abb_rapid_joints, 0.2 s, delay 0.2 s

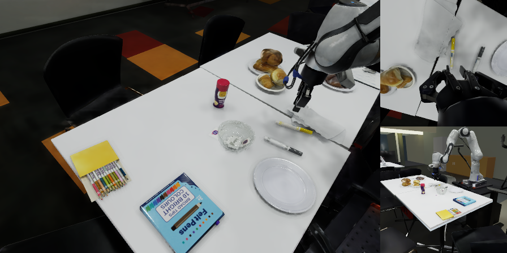R joints -26 22 5 -131 -6 154 -48, 496 -186 105, 0 -2 -100, -52 86 -1, 39. Camera 250 526 597, 53 -46 -71, -59 -80 7
MoveAbsJ [-26.2,21.8,5.5,-131.3,-6.4,154.0,-47.6], vmax, fine, tool0;
g_MoveTo 39.4;

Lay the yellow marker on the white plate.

MoveAbsJ [-26.3,27.8,5.3,-129.9,-6.0,158.2,-47.7], vmax, fine, tool0;
g_MoveTo 39.8;
